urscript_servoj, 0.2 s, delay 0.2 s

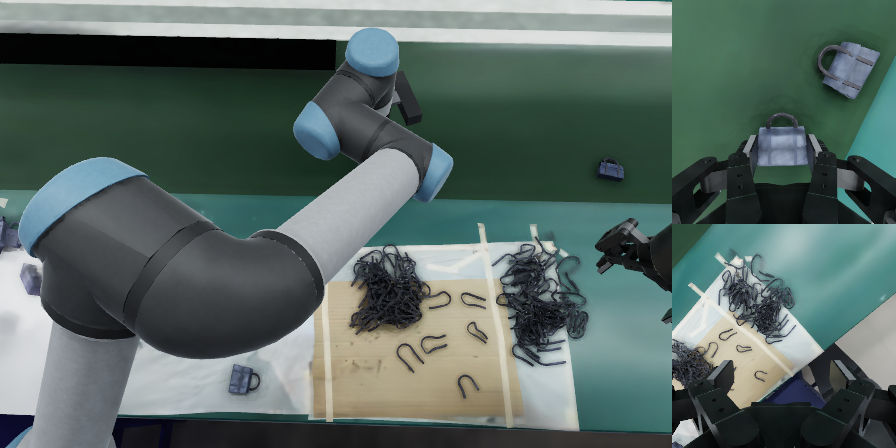R joints -203 -116 117 -89 -91 19, 324 -302 300, -3 0 -100, -67 -74 2, 85. L joints -214 -50 83 -123 -90 36, 660 25 38, 0 0 -100, -94 -34 0, 42. Camera 121 65 988, 38 1 -93, 3 -100 0
servoj([-3.5489, -2.0298, 2.0442, -1.5558, -1.5828, 0.3272]) # right
rq_move(0) # right
servoj([-3.7310, -0.8699, 1.4421, -2.1456, -1.5738, 0.6328]) # left
rq_move(129) # left

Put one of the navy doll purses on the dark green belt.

servoj([-3.5110, -2.0172, 2.0900, -1.6161, -1.5833, 0.2726]) # right
servoj([-3.7325, -0.8682, 1.4420, -2.1443, -1.5757, 0.6321]) # left
rq_move(249) # left
